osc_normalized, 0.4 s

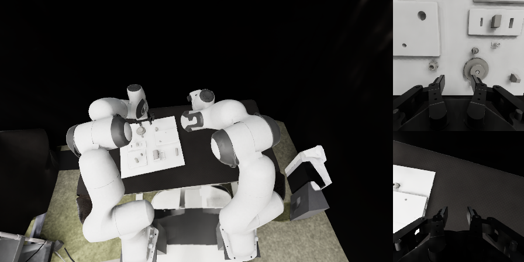R 619 -71 178, 40 14 -91, 34 -94 0, 36. L 640 254 76, 1 2 -100, -18 98 2, 49. Camera -175 -33 1194, 55 -3 -83, -6 -100 -1

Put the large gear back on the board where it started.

[0.000, 0.000, 0.000, 0.000, 0.000, 0.000, 0.15, -0.012, 0.154, -0.151, 0.003, 0.001, 0.002, -0.32]
